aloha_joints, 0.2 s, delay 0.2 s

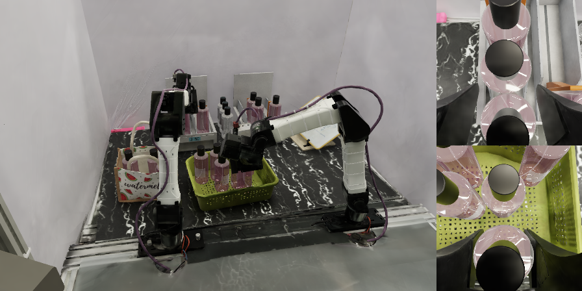R joints 78 105 82 -52 52 67, 188 39 133, 80 -1 -59, 3 -100 6, 51. L joints -11 114 94 -11 -11 -6, 561 227 183, 87 3 -49, 3 -100 0, 71. Camera -653 264 776, 83 -14 -54, -16 -99 0
[-0.187, 1.986, 1.633, -0.185, -0.185, -0.098, 0.79, 1.359, 1.827, 1.431, -0.909, 0.904, 1.175, 0.57]

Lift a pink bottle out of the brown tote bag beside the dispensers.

[-0.205, 1.820, 1.508, -0.265, -0.189, -0.111, 0.78, 1.319, 1.706, 1.664, -1.195, 0.863, 1.130, 0.10]
